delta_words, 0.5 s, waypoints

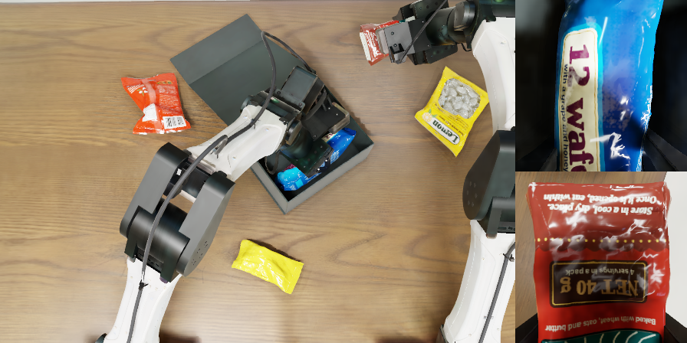R 248 768 536, -38 81 46, -32 -58 75, 54. L 97 889 338, 46 89 1, 62 -31 -72, 40. Camera 917, -2 94 33, 100 2 0

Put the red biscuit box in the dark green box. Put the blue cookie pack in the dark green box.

R right 0 tipaway 0 close 6 L right 2 up 2 away 1 tipaway 0 open 12
